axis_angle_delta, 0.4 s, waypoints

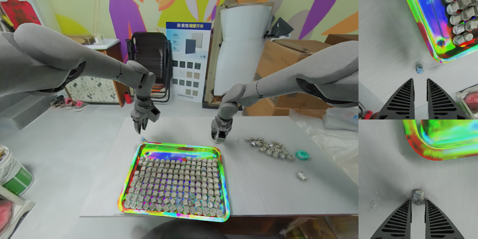R 665 -203 20, 34 -8 -94, 23 97 0, 33. L 650 241 99, 13 22 -97, -85 52 0, 32. Base. Camera 50 26 654, 78 0 -63, 0 -100 0

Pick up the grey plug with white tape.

right position: 0.1 0.0 -0.4; rotation: 0.16 0.80 0.58 0.1; gripper: 3.4
left position: 0.0 0.0 0.1; rotation: -0.27 0.42 -0.87 0.1; gripper: 3.3
base: 0.0 0.0 0.0
